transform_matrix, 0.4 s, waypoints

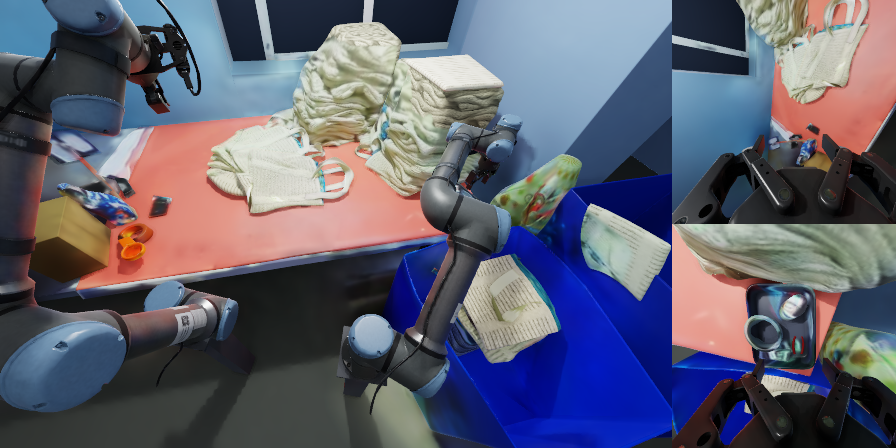R 740 -721 157, -1 1 -100, 59 -81 -1, 87. L 336 274 694, 64 42 -64, -54 -35 -76, 87. Camera -233 -245 980, 62 10 -78, 16 -99 0
right matrix: 0.808 0.589 -0.009 0.740 0.589 -0.808 0.006 -0.721 -0.004 -0.010 -1.000 0.157; gripper: 0.087
left matrix: 0.543 -0.541 0.642 0.336 -0.840 -0.350 0.415 0.274 0.000 -0.765 -0.645 0.694; gripper: 0.087

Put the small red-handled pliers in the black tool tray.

done
